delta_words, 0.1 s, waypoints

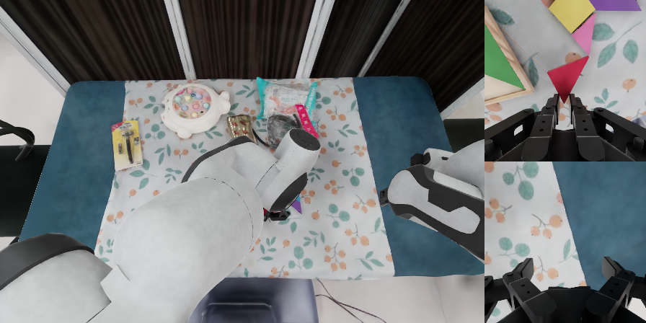R 427 710 186, 0 100 0, 97 0 -25, 85. L 60 784 184, -21 95 -25, 75 -1 -66, 13. Camera 840, 0 91 41, 100 0 0

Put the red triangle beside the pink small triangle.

R left 1 up 1 away 1 tipaway 0 close 1 L right 35 down 5 away 10 cw 10 tipleft 1 close 13
